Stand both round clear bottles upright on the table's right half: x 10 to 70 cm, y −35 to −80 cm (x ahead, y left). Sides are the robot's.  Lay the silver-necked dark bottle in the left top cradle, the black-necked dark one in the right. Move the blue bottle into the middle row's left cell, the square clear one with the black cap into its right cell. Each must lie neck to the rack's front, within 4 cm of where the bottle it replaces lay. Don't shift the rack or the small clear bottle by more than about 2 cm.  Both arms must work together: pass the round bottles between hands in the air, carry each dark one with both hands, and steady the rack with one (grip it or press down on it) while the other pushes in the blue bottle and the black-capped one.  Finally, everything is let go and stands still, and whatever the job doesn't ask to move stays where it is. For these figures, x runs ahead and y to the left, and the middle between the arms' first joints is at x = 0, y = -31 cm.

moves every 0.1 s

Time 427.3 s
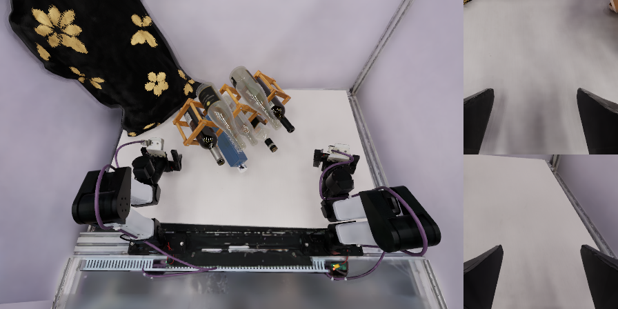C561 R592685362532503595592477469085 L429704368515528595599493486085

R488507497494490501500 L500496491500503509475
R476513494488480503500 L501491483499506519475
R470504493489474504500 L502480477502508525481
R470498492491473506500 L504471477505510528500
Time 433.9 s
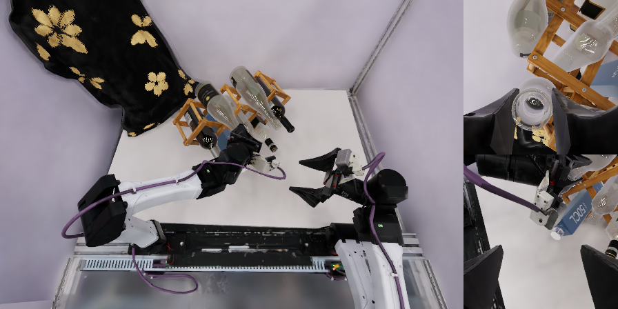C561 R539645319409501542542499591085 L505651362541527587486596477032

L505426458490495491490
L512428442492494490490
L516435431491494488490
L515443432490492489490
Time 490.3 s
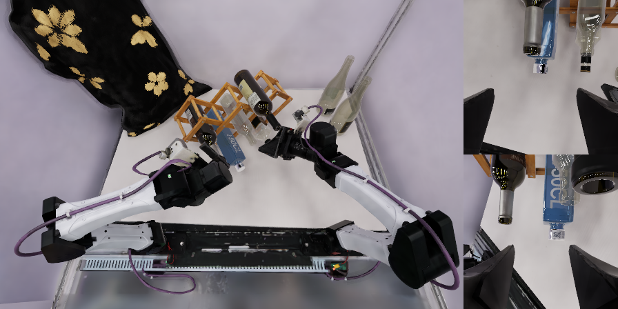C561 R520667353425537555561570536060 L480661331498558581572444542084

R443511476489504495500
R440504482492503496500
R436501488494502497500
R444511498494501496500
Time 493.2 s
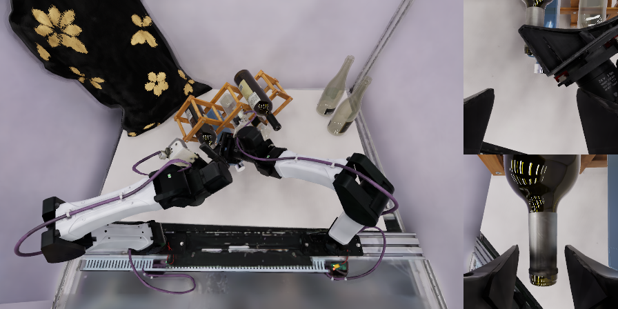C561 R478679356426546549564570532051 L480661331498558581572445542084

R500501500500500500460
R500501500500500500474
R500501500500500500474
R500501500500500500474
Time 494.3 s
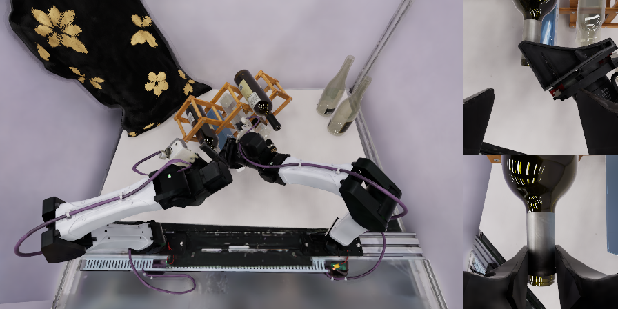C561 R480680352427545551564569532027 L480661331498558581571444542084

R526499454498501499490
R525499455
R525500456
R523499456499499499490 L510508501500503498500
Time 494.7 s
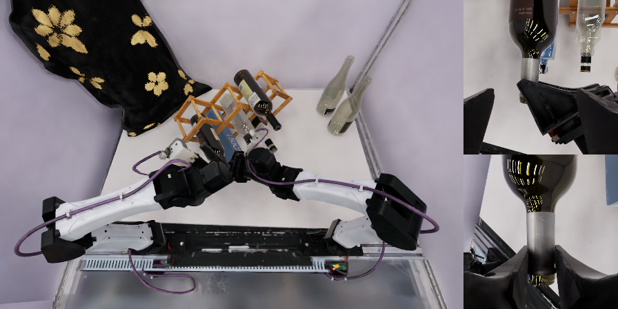C561 R487679337427545551565569531027 L481661331498558581571444542084

R522498457499498500490 L520515503501507496500
R516498470 L518527506500506499500
R510499482 L509538508499505504500
R505499492 L503529508499503504500
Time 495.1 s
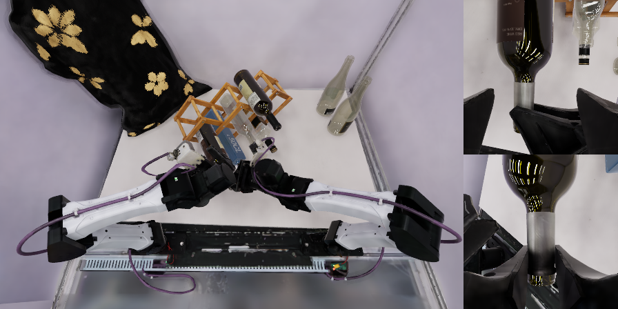C561 R491679330427546551565569531027 L485667332504558581572442538084

R503499494 L500519506499502503500
R503499494 L498509505
R503499494 L496508503
R504499494 L494509502499500503500
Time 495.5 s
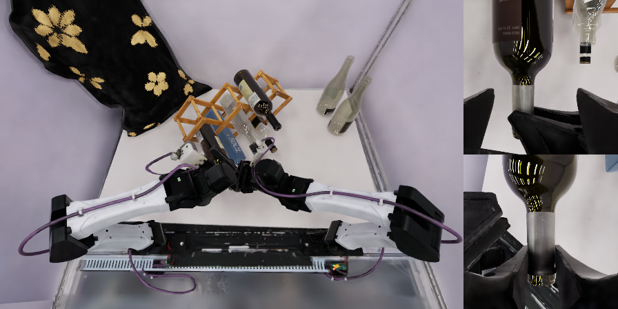C561 R491679330427546551565569531027 L487668332505558581572442537084

R503499495 L493509502499500504500
R502499497 L494508501499500503500
L496505500
L498503500
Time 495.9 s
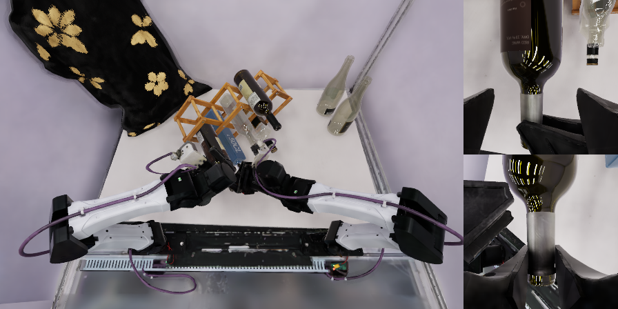C561 R492679328426546550565570531027 L485670333504559581574444538084

hold
hold
hold
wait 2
L504501507501501498500
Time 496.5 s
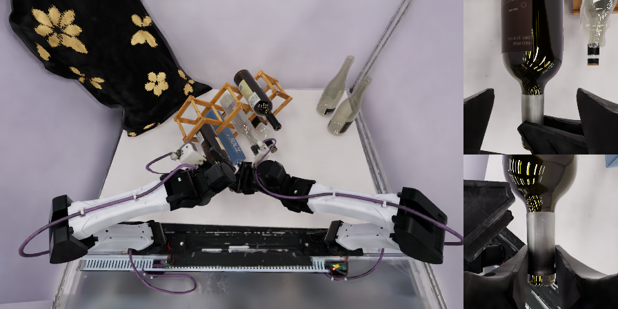C561 R492678328426546550565570531027 L485670333504559581574444537084

L508503515502503497500
L507510524502503498500
L507514529502503498500
L506516529501503499500
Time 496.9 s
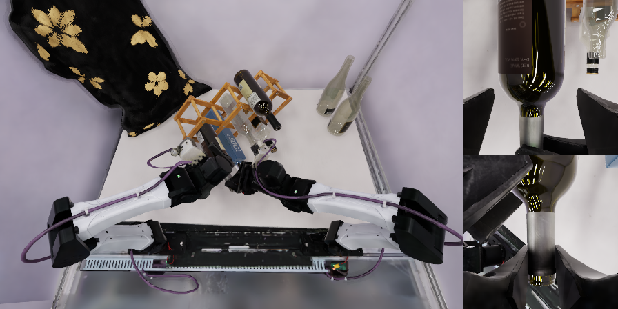C561 R492678328426546550565570531027 L484674340504558581573443537084

L506518527500502500500
L506516522
L505513518
L504510513500502500500
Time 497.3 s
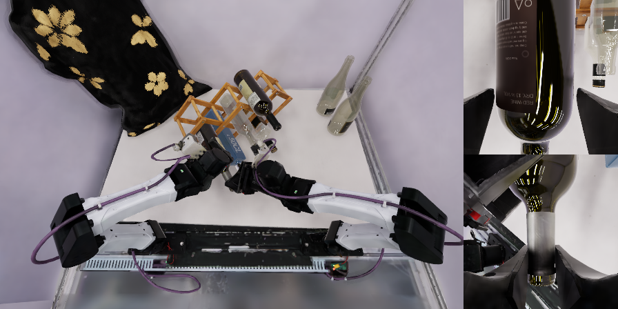C561 R492678328426546550565570531027 L483679346503559581573443538084

L503509510500501501500
L504506506
L504505503
L503504502
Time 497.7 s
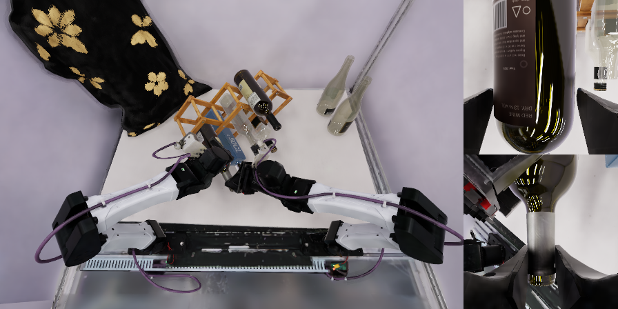C561 R492678328426546550565570531027 L483680348504558581574444537084

L503503501
L502504501499500500460
L502504501499500500460
L502503501499500500460
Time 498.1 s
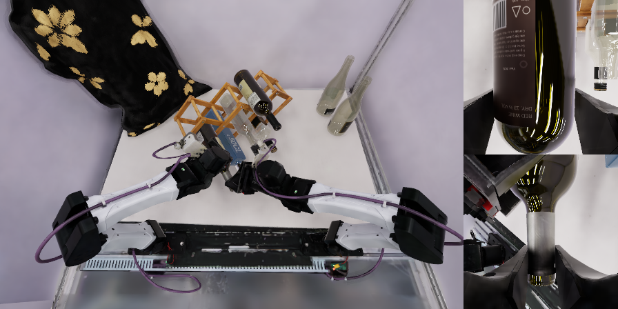C561 R492678328426546550565570531027 L483680348503558581574444537074

L502503501499500500460
L502503501499500500460
R507502491500501499490 L503504491499498500490
R514504482499503498490 L504504480499495501490
R521504470499504498490 L509504468499495501490
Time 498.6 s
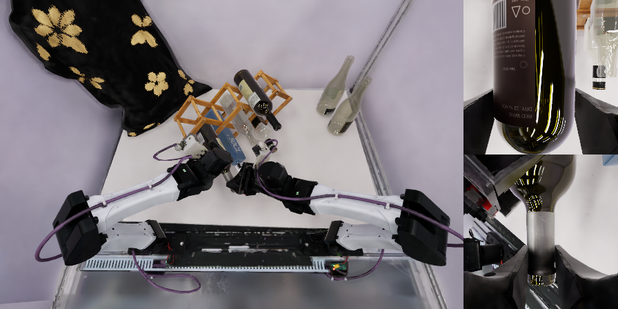C561 R494679326427546551565569532027 L485680346503558581573443538074

R525504460498504497490 L510503459499495502490
R525504456497503497490 L510502455499496503490
R525505455497503497490 L509501456499497505490
R524493464500501498490 L508484467502497508490
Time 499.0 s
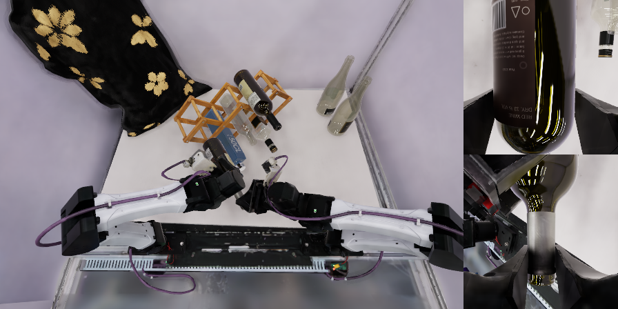C561 R501680313428550549567567530028 L492683333506562578571442540074

R524480473502499498490 L508467478505498510490
R523463490503498499490 L508448497508498511490
R521452501504496498490 L508437510509499510490
R519443509504496498490 L507429518509499509490
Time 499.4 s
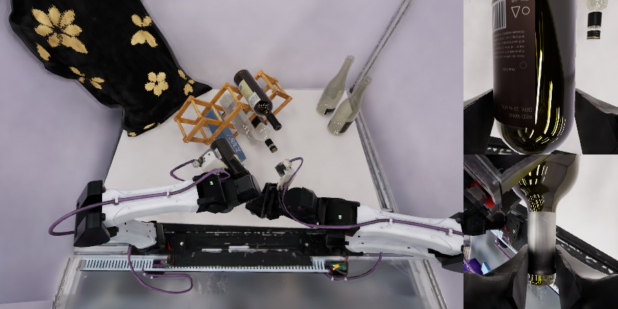C561 R509670308427549548566569530028 L501673327505564577574446540074

R518439512505495498490 L507426522510498509490
R516436513505494500490 L511425522510500508490
R515434512506493502490 L514426522509501507490
R504436523507493504490 L512432531509502504490
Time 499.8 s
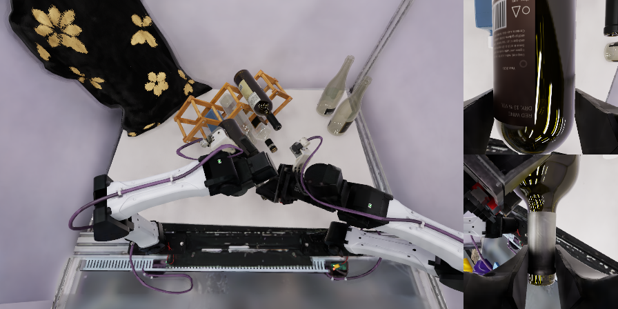C561 R517651314427547550566569530028 L509654333504561579576447538074

R493438534508493506490 L509437540509503501490
R477454547508493506490 L494455552509503500490
R464464555508493508490 L483468559508503499490
R459476558508494508490 L476480561507503499490
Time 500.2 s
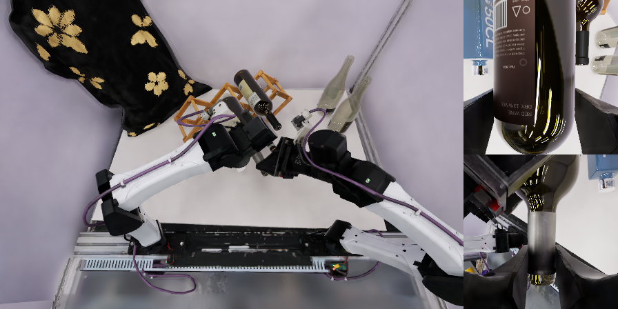C561 R516643327428547552566569529028 L508645347503559580577447536074

R458483560508494506490 L474482560507504497490
R460481559510494506490 L474478559508503495490
R460479561511494505490 L473474560510503494490
R464486555512494505490 L475480555510501494490
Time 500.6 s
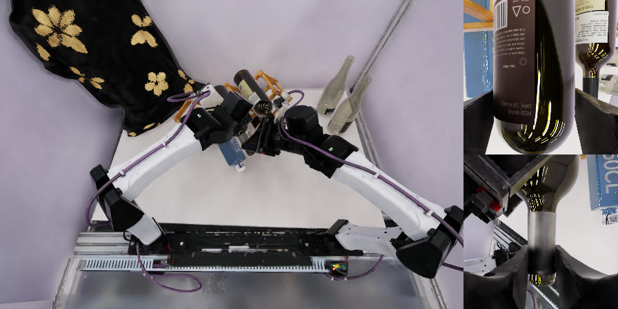C561 R504647347429548551566570527028 L497649367502561579577449538074

R468494549511495505490 L479488550510500493490
R478505532508495504490 L486501534508500495490
R485513521506496502490 L490508522506499496490
R491504512506497503490 L495499514506499497490
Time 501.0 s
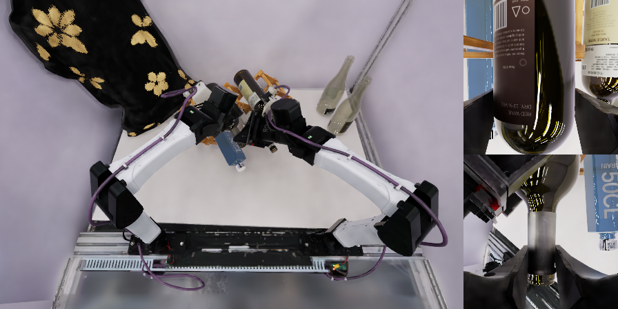C561 R499654356429549550567569528028 L492657375503562578576447539074

R492495508506497504490 L497489510507499498490
R492488506507497505490 L496481508507499498490
R492487506507497505490 L496480508507499499490
R492486506507497505490 L496480508507499499490
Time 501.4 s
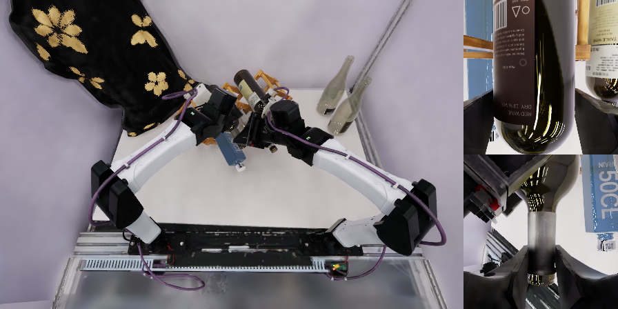C561 R499655356429549550567569528028 L492658376503562578576447539074

R492487506507497505490 L496480508507499498490
R492487506506497504490 L497481507507499498490
R493488504506497504490 L497482506506499499490
R494488502504497504490 L498484503505499499490
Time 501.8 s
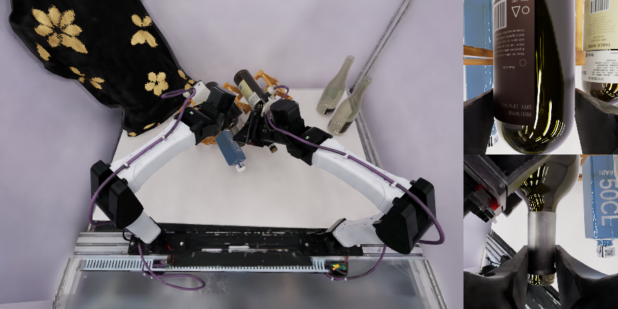C561 R499654358428547552566569530028 L491657378503560580576446537074

R495489500503497503490 L499486501504499498490
R495491499502497503490 L499489500503499498490
R496493498501498503490 L501492500
R497495498 L503495500
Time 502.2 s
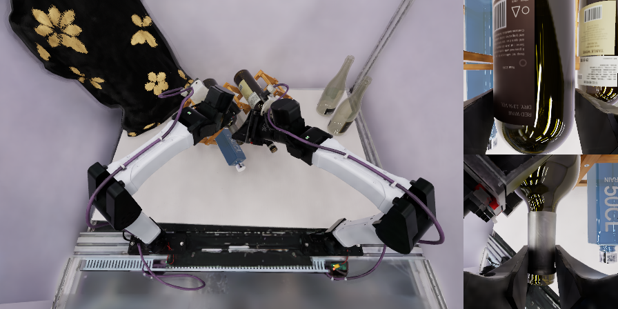C561 R498652358426544552564569533028 L490654378501557582575445537074

R499497498 L504497499
R499498498 L505498499
R499498498 L505498499
R499498498 L505498499
R500498499 L504499499
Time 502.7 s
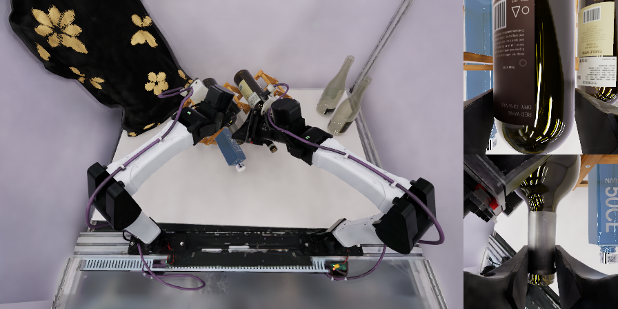C561 R498652358426543552564569534028 L490654378501557582575445537074

L504499499
L504499499
L504499499
L504499499
L503499500
L502499500
hold
L502499500
L502499500
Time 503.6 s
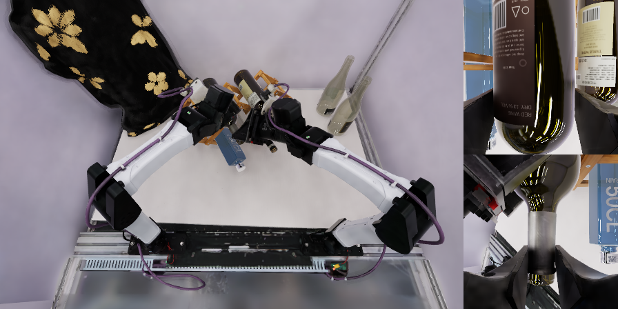C561 R498652358426543551563570533028 L490654378502557582575445537074

hold
hold
R497502505 L500502507500501499490
R494505511 L499505514501501498490
R494510513 L499511515
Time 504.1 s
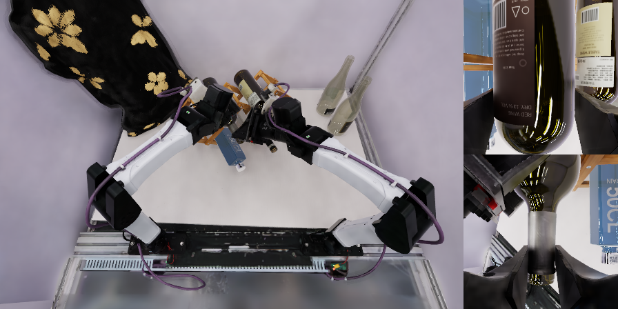C561 R498651359426543551563570533028 L490653378502557582574444537074

R493517515 L499518516500501498490
R495526510498499498490 L500527510499501500490
R498535505496499496490 L501537505496501501490
R499534501496499495490 L503536502496501502490
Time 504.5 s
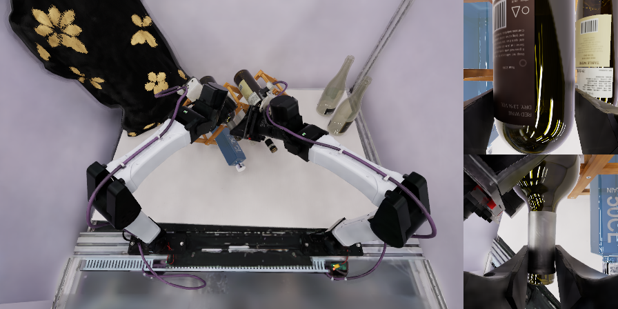C561 R496653362425541552562571533028 L488655382504556583572441537074

R500529500497499496490 L502530501496501503490
R501524500498499496490 L502525501497500503490
R500523499498499496490 L501524501497500503490
R500523499498499496490 L501524501497500503490
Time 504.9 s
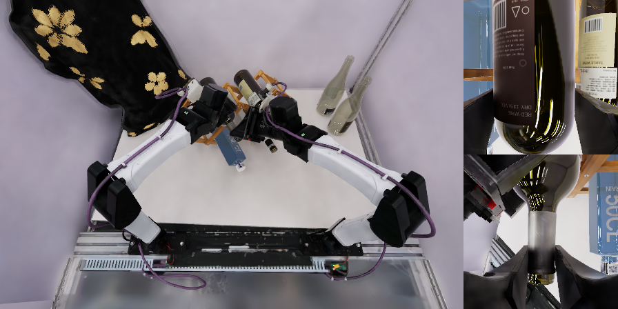C561 R496654362425542552562571533028 L488656382504556583572441537074

R500523500498499496490 L501524501497501503490
R500521499498499496490 L501522501497500503490
R500516499498499497490 L501516500498500503490
R499509499 L500508500
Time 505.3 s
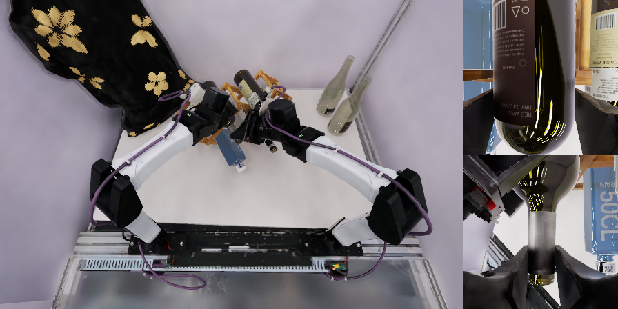C561 R497658363426544551563571531028 L488660382503558582573443538074

R500506498 L500506499
R500505498 L501505499
R500505498 L501505499
R500504498 L501505498
R500504498 L501505498
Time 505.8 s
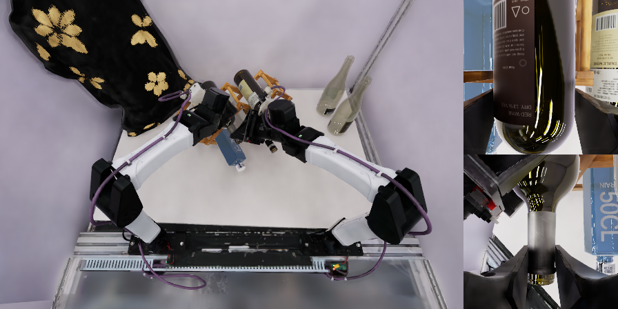C561 R497658363426544551563571531028 L488660382503557582573443537074

R500504497 L501504498
R500503497 L501504498
R501503497 L501504498
R500503497 L501503498
R500503498 L501503498
R500502498 L501503498
R500502498 L501503498
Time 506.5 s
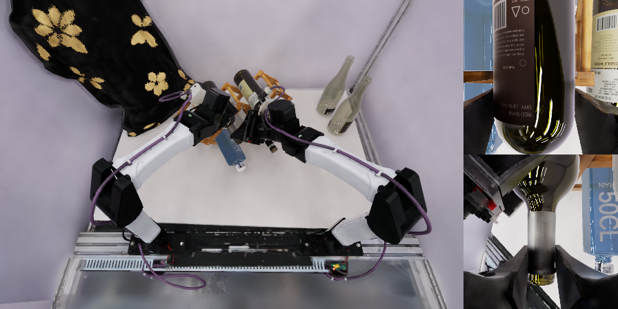C561 R497659363426544551564570532027 L488661382502557582573443537074

R500502498 L501503498
R500502498 L500503498
R500502498 L500503499
R500502498 L499503499
R500501498 L499503499
R500501498 L499502499
R500501498 L499503499
R500501498 L499502499
R500501498 L500502499
L500502499
R500501498 L500502499
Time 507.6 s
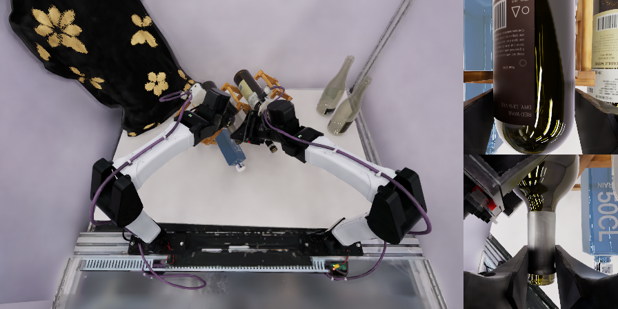C561 R497659363426544551564570532027 L488661382502557582574444537074

R501501498499500500529 L500502499498501500514
R500501498499500500528 L500502499498500500512
R500501498499500500527 L500502499498500500511
R507500508500504500500 L497497498
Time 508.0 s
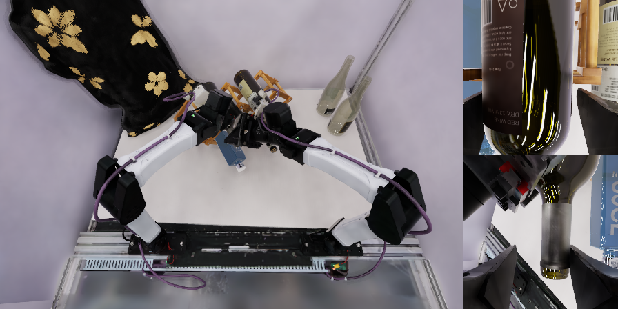C561 R494659358424545546562570535055 L490664383504559581574444537085

R511499514500506500500 L493491498
R511498514500506500500 L493491498
R509499512500506500500 L493491498
R518495501500504500500 L491489492
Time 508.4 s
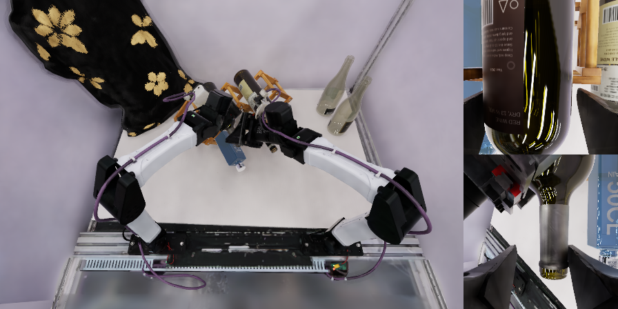C561 R495660359424546546563570534055 L490664382504559581574444537085

R525490489499502499500 L489487486500498501500
R542486480500500500500 L489483478
R554485475501498501500 L491483472499497502500
R563499483503498501500 L493485466500497502500
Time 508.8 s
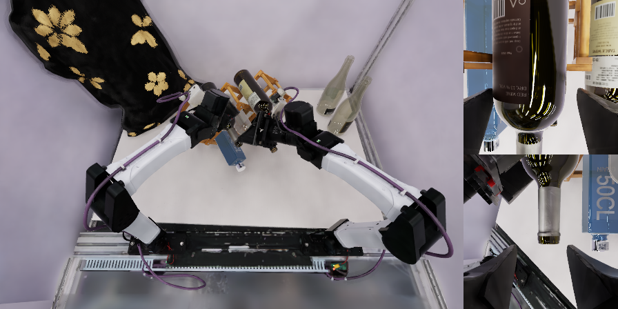C561 R508652355424541549561572534055 L489658377505559581573443537085

R565513491504498500500 L493486462501496502500
R564526499503498499515 L491491461502495501500
R562531502503497499515 L487501459502494502500
R561528508504498500512 L484515459501493503500
